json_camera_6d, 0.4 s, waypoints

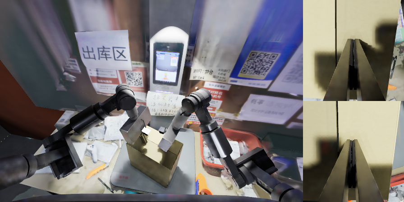R 65 214 729, -21 64 74, 50 -58 64, 0. L -36 204 738, 23 77 59, -49 62 -62, 0. Base. Camera 924, 0 -73 -68
{"right": {"position": [0.065, 0.214, 0.729], "rotation": [-0.840, -0.506, 0.197, 0.501, -0.582, 0.641], "gripper": 0.000}, "left": {"position": [-0.036, 0.204, 0.738], "rotation": [0.842, 0.149, -0.518, -0.488, 0.618, -0.616], "gripper": 0.000}, "base": [0.000, 0.000, 0.000]}

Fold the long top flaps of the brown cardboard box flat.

{"right": {"position": [0.065, 0.215, 0.731], "rotation": [-0.840, -0.506, 0.196, 0.501, -0.583, 0.640], "gripper": 0.000}, "left": {"position": [-0.035, 0.206, 0.740], "rotation": [0.842, 0.150, -0.518, -0.489, 0.618, -0.616], "gripper": 0.000}, "base": [0.000, 0.000, 0.000]}
